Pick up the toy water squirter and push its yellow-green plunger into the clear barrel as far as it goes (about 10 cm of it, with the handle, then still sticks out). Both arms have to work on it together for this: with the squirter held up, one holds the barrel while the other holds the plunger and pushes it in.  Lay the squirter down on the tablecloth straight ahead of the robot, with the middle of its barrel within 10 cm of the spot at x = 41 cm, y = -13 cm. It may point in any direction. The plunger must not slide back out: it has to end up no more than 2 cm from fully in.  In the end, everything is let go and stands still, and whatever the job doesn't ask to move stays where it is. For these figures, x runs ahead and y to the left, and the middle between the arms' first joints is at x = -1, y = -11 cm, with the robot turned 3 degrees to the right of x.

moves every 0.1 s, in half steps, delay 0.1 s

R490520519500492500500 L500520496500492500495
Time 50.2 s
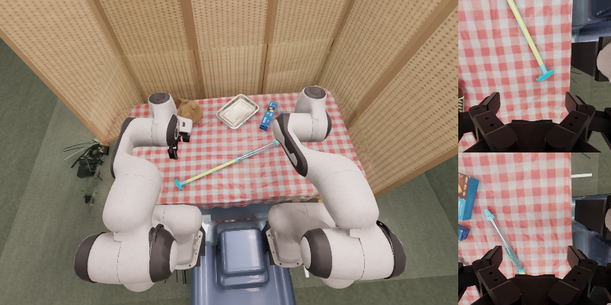C562 R569724382500600501497501400085e567641264 L441728378497600497497497400085e442642262

R479542536500486500500 L501538492500486500495
R470562554498480500490 L503558488502480498490
R461578561498476500490 L503572484502476498494
R459580561496474500493 L505572484504476498500
R459580561496474500495 L505574482504474498494
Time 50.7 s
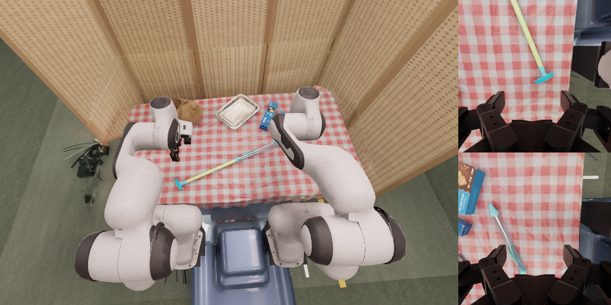C562 R565733390500600502506502400075e568638273 L441736376497600497506497400074e443642263

R459578561496474502495 L505574484504474498493
R461572561498476502495 L503570484504474500500
R463574561498476502496 L503574484504476500494
R461576561498476502500 L503576486504476500494
R461576559498476502500 L505574486504476498500
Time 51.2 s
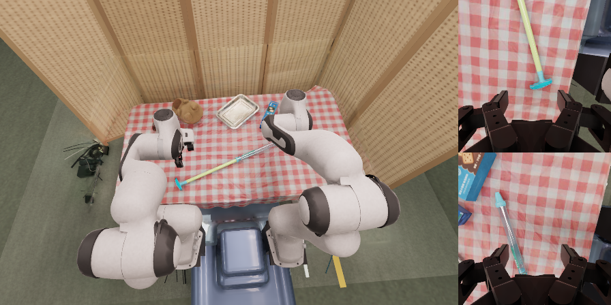C562 R560746400500600502519501402065e567634291 L442749374498600498519498402061e444641265

R461580557498478502495 L503576486504476498494
R461584557498478502495 L503578486504478498494
R464580553498480502500 L503576486502478500500
R466586553498480502500 L503580486502480500500
R466586550498480502500 L503582488502480500500
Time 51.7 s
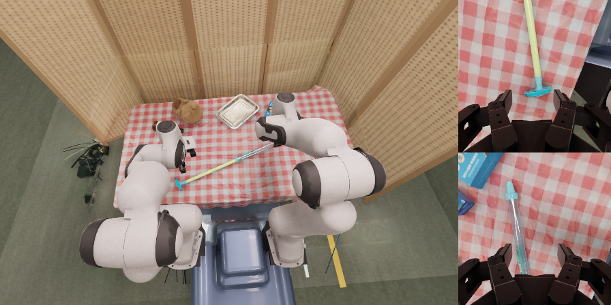C562 R555760408500600501531501405060e566635308 L442762372499600499531499405055e445638271

R468584546498482502500 L503578490502482498500
R473564536498486502500 L501560490502486498500
R478556528498490502495 L501552492500488500493
R482548525500490502495 L500546496502490500493
R484544521500492502500 L502544496502490500500
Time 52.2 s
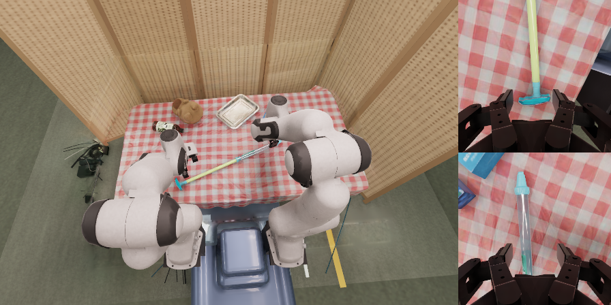C562 R552772414500600500537500407055e564637322 L442772371499600499537500407048e445636281

R485540517500492502500 L502540496502492500500
R485536513500494502500 L502536494500492500500
R485530513500494502500 L500530494500494500500
R485528511500494502500 L500526496502494500500
R485526511500494502500 L500524496502494500500
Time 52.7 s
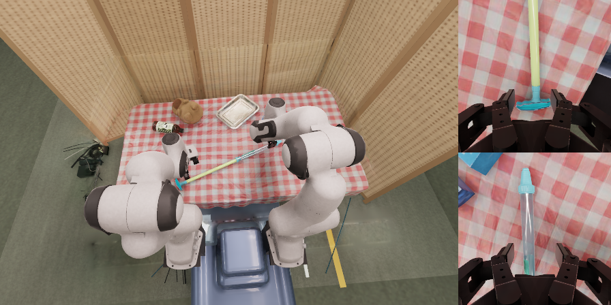C562 R551777415500600499539499408055e563639328 L442778371500600499539499408048e444634288

R485526511500494502500 L500524496502494500500
R487524509502494502500 L500522494502494500500
R487518507 L500516494
R490514505 L500510494
R490508503 L500506496
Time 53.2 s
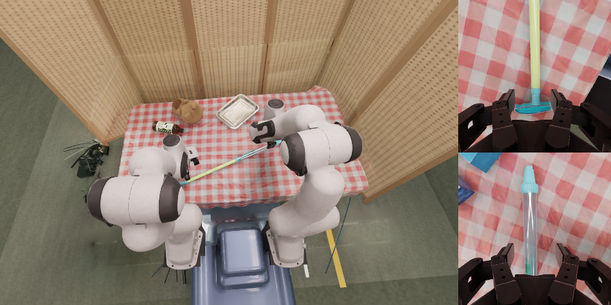C562 R551780416500600500540500408055e562640330 L443781370500600499541499409048e445634292

R490506503 L500504496
R490506503 L498504498
R490506503 L498504496
R490506503 L496504494
R492504501 L496504494e492500499
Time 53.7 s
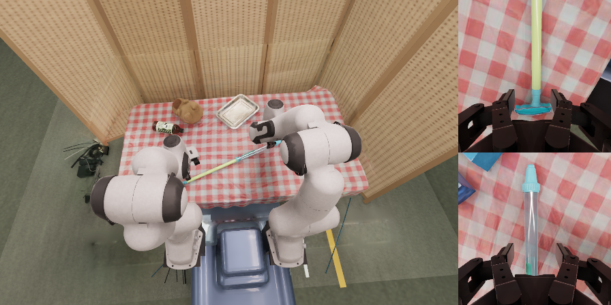C562 R550781417500600500541500409055e562641331 L443781371500600500542500409048e447634293

R496504502 L499504492e490500499
L499504490
L501504490
L503504488
L503504488
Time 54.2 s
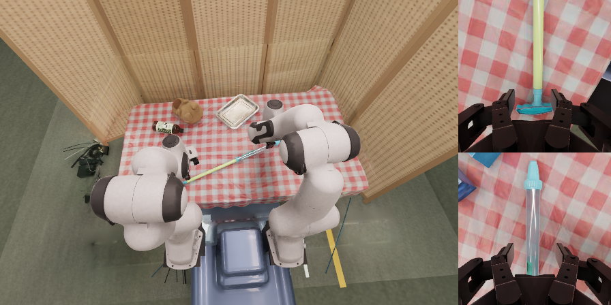C562 R549781417499600500541500409055e562641332 L442781371500600501542501409048e446634293

L501504488
L501504490e492500497
L499504490e492500499
L497504490
L499504490
L499504488
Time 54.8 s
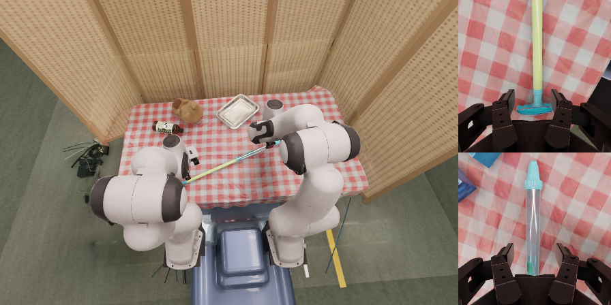C562 R549781417499600500541500409055e562641332 L443781371500600501541501409048e446634294

L499504488
R498522502 L499528492
R494544504 L496550496
R494572504 L495578492
R494592502 L497598486
R494586502 L501592488
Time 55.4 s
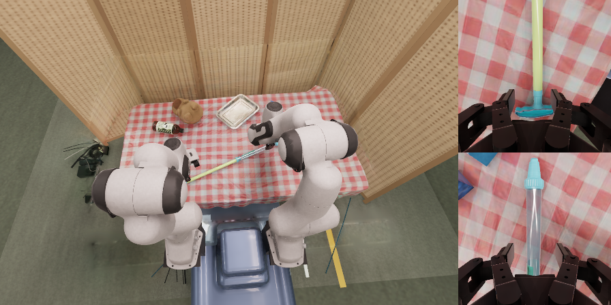C562 R549788417499600501541501409055e561643336 L442787370499600502541502409048e445634301

R494574504 L503582488
R493550508 L505562492
R493532508 L506546498
R493518508 L504530504
R494510506 L501520510
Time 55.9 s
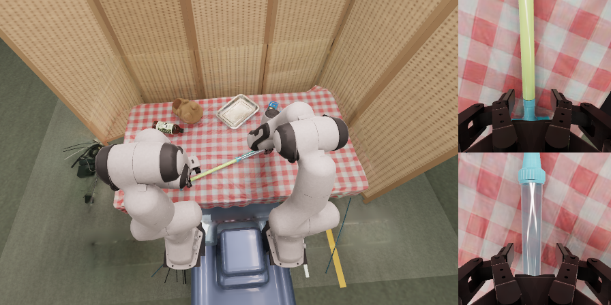C562 R549799417499600500541500409055e560648345 L442798367499600500541500409048e441636318

R494504504 L501512516
R494502504 L503506518
R496502504 L503504518
R496502502 L502504520
R496504502500500498460 L503504518502498500460
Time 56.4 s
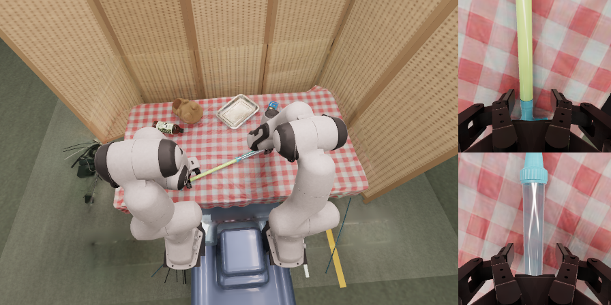C562 R549799417499600500542500409055e560649345 L442799366499600499541500409048e440637321

R496504500500500498460 L502504520502498500460
R498502500500500498460 L502500522502498500460
R502502500500500498460 L500496528504500498466
R504488502500502498466 L497480536506500500476
R506476502500502498475 L495468536506502500483
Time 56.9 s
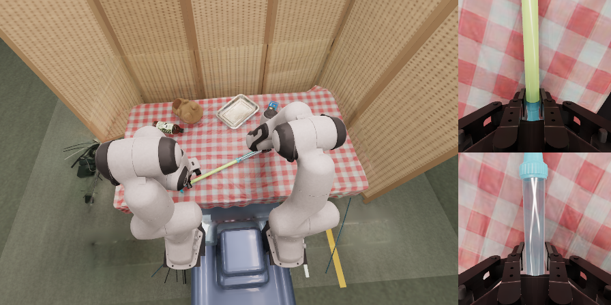C562 R548799418499600500542500409025e560649345 L443800366500600498543499410017e440637321

R504446498498504500475 L491438537504506500483
R503416492498506500475 L485408537502508500483
R503384490498508500490 L483378537504510500490
R503364486498508500490 L483360535504510502490
R503390484 L488386521506508502490
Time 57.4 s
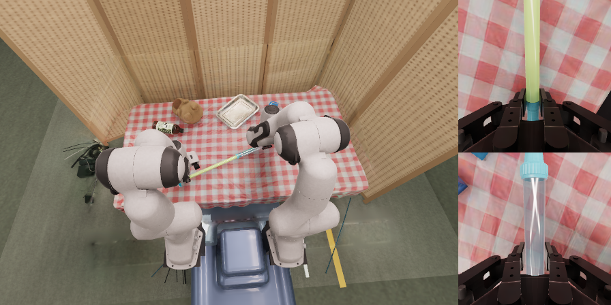C562 R548788420499600501539501408025e561646340 L441789372500600498541498409017e444635310

R504426480 L493422510504506500490
R504462474 L496456498
R504484470 L497478492
R504492470 L499486492
R504492474 L498486494
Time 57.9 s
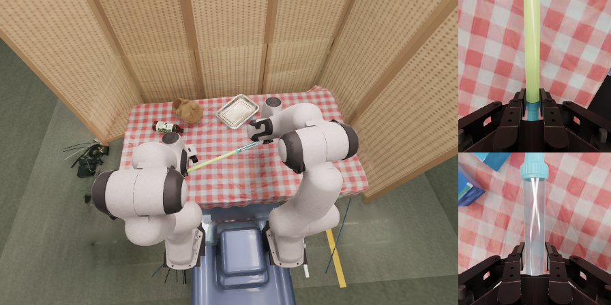C562 R548780420500600501538501407025e562641333 L440781374499600498539499408017e446634296

R503490482 L498486498
R501490488 L498486502
R500494494 L500490504
L500494504
hold
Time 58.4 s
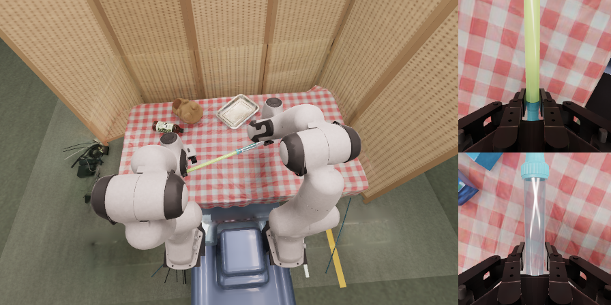C562 R548779418500600500537500407025e562640330 L440780373500600499538499407017e447634294

R500504500
R500506500
R500504500
R500504500
R500504502
R500504502
R498504502
R498504502
R484504497 L511500509
R468504494 L525500516
R441502483 L546500528
R420502476 L565500537
R404502470 L581500544
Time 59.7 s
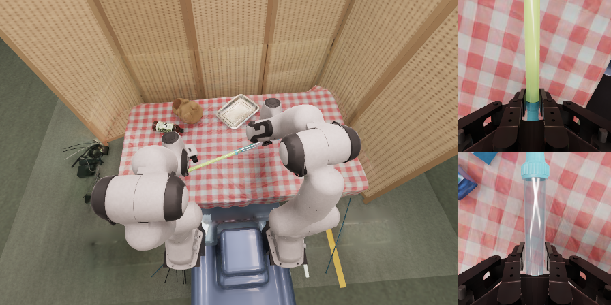C562 R544779416499600499537500407025e561640330 L443779375500600500538500408017e447634294

R396502466 L586502549
R398500464 L588504549
R400500464 L588504549
R412500467 L581504546
R422498470 L573506542
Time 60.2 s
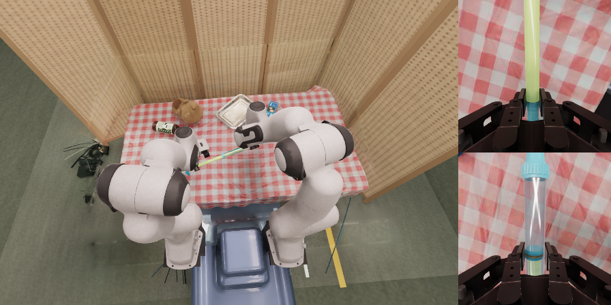C562 R525779411498600499538499408025e557640329 L457778382500600501538501408017e448634300

R438500477 L559506537
R449500482 L550506532
R461500487 L538506525
R467500489 L530504522
R471500492 L525504520
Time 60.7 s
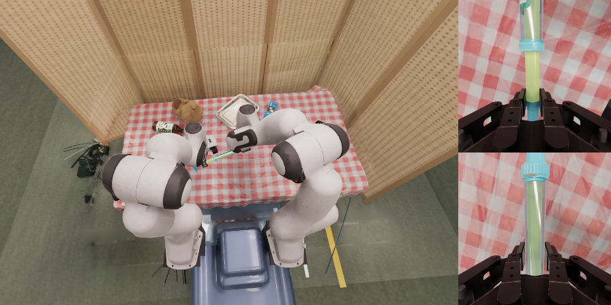C562 R517779407498600498537499407025e555640329 L465778386500600501538501407017e449634305

R474500494 L521504518
R480518496 L515524515
R484538499 L511542513
R484566499 L511570515
R484588501 L511592515
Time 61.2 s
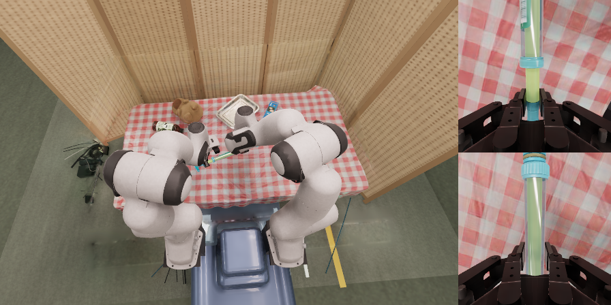C562 R515782406498600498537499407025e554642331 L467781386499600500538500407017e448635310

R484576501 L511580515
R486572501 L513576515
R486564505504498496490 L513570519
R485552511506498496490 L512558523
R485544511506498496490 L512550523
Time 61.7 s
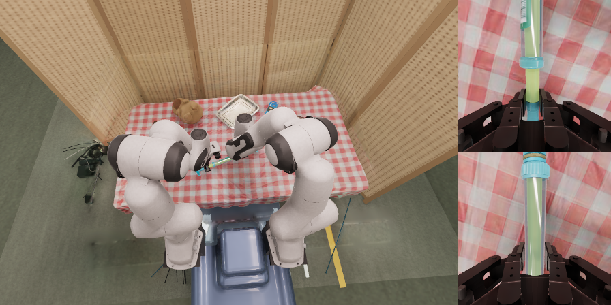C562 R515795405498600497537498407025e551646339 L466794385498600499537500407017e446638324

R485532509506498496490 L512538523
R485522509506498496490 L512528521
R485514509506498498490 L512518521
R483508509506498498490 L512512521
R483504509506498498490 L513510519
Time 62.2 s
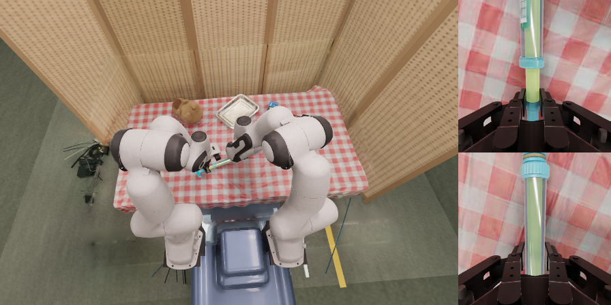C562 R515799405499600497537497407025e550649342 L467798386499600499537499407017e445641330

R483504509506498498490 L513508519
R483504507506498498530 L513510519502498498531
R484506505506498498530 L513510517502498498531
R484504501504498498530 L511508513502498498530
R494502506504504500522 L502510496498500500520
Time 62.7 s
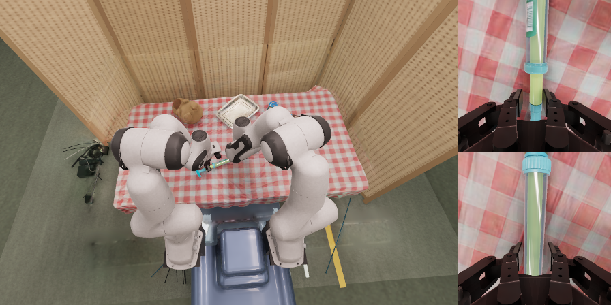C562 R512799404500600498540499408042e549649342 L469798390500600502539502408037e445641332

R509484513504506500513 L495494482496502502511
R519468518502506500505 L490476479
R517428513 L489432481
R511390509 L487392481
R512354503 L481356480498504504500
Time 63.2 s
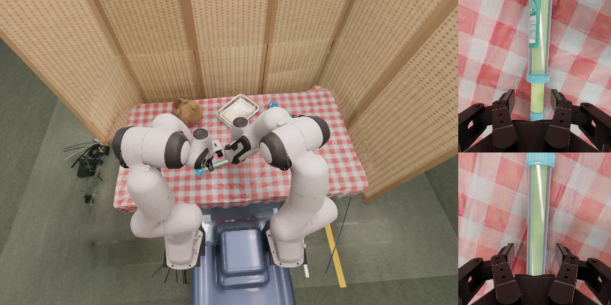C562 R512795406500600500539500408055e549647339 L471795391502600500540499408048e446640328

R510330499 L476334478500506506500
R509368493 L474372476502506506500
R509412487 L476416472502506506500
R511458483 L483462467500506504500
R512488481494500504500 L487492463496504502500
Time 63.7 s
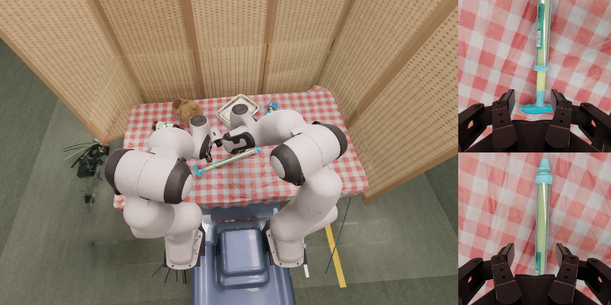C562 R512775409501600503537502407055e554640327 L469774393500600502540502408048e449635307

R512498481494500504500 L489502463496504500500
R511496483494500504500 L489502465496504500500
R509492489 L490496473
R507490492 L491492483
R502488496 L494490494
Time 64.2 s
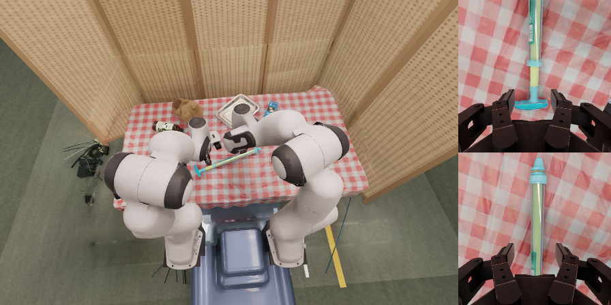C562 R514775407499600500537500407055e555639326 L469775388500600500539500408048e450634304

R500492496 L496494500
R498494498 L498498502
hold
L500504502
L500504502
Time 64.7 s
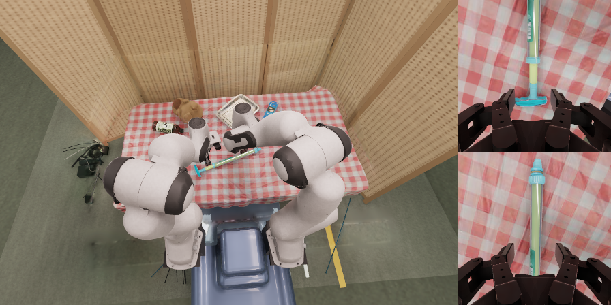C562 R513774406499600500538500407055e555639325 L468774388499600501538501408048e450634301

L502504502
L502504502
L502504502
L502504502
L502504502
L502502502
L502502504
L502500504
L502498504
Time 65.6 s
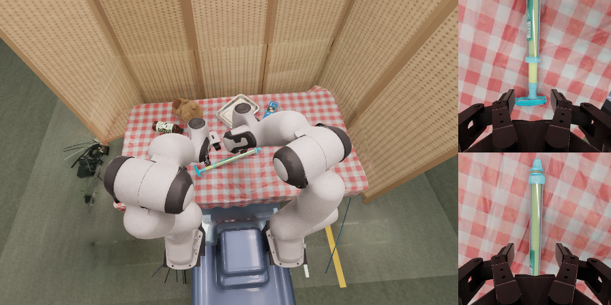C562 R513774406499600500538500407055e555639324 L468774387499600500538500408048e450634302

L502498506
L502498504
hold
hold
hold
hold
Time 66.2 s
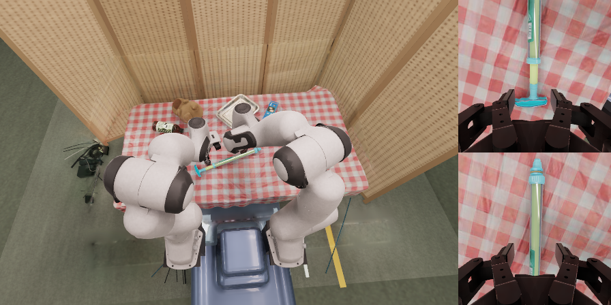C562 R513774406499600500538500407055e555639325 L468774388500600500538500408048e450634302

hold
hold
hold
hold
hold
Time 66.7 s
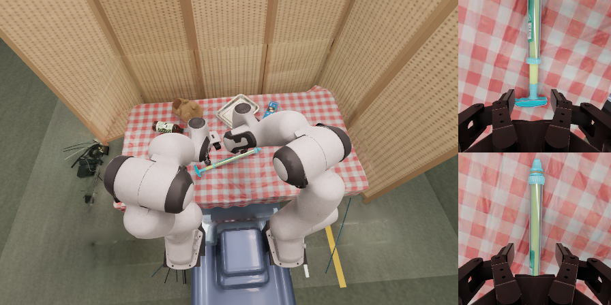C562 R514774406499600500537500407055e555639325 L468774388500600500538500408048e450634302

hold
hold
hold
hold
hold
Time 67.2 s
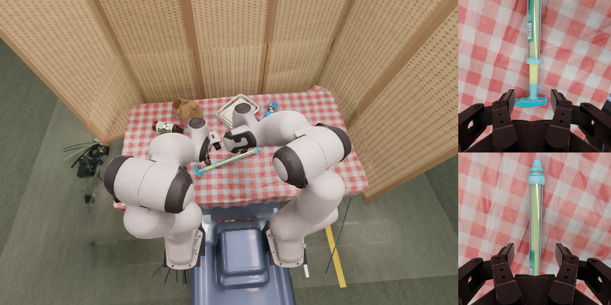C562 R514774406499600500537500407055e555639325 L468774388500600500538500408048e450634302

done
